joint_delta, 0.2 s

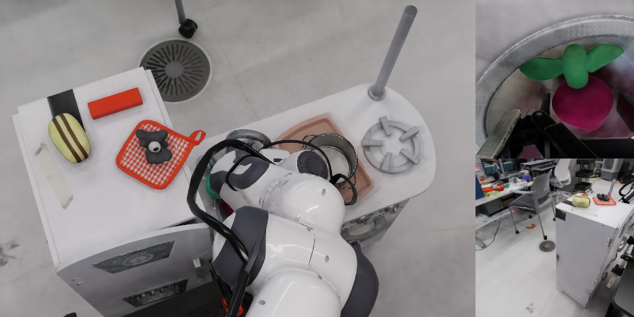R joints -42 87 14 -79 21 160 -89, 529 -233 -406, 16 32 -93, -50 84 20, 69. Camera 96 -65 1054, 35 -13 -93, -34 -94 0

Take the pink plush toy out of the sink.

R510508494513494504517460
